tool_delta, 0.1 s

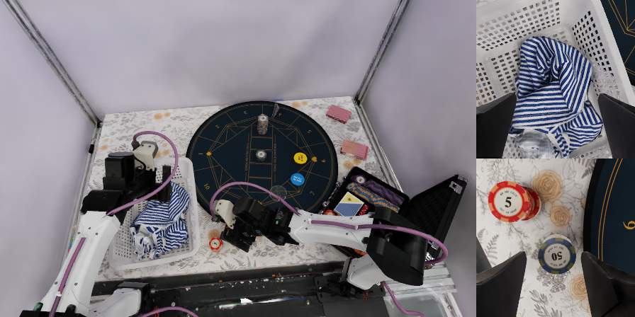R -29 865 275, -63 75 19, 30 1 96, 60. L -265 745 384, 16 71 69, 98 -3 -19, 88. Camera 930, -2 84 54, 100 2 0

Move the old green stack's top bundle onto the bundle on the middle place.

R499503512500501500501 L500500500500500500501
